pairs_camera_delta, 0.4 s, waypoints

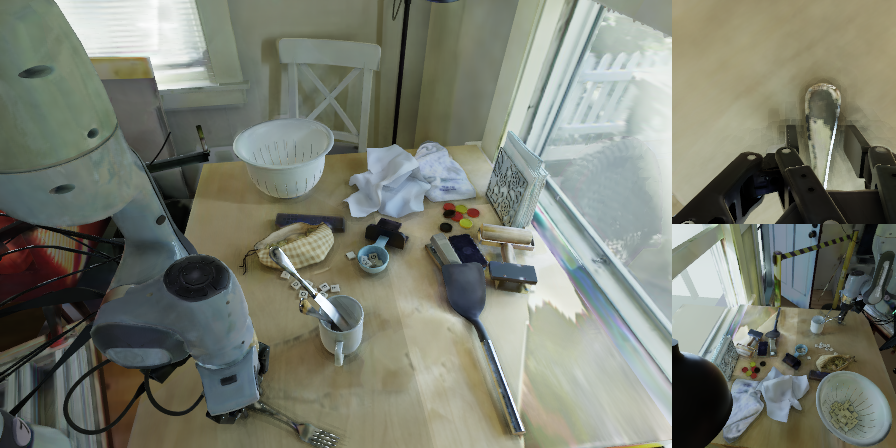R -152 308 669, 2 73 68, 43 -62 65, 39. Camera 694, -2 -73 -68

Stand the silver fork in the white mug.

position x=+1 y=+2 z=+2 rotation rx=+0.1 ry=-0.4 rz=+0.2 grip=+1
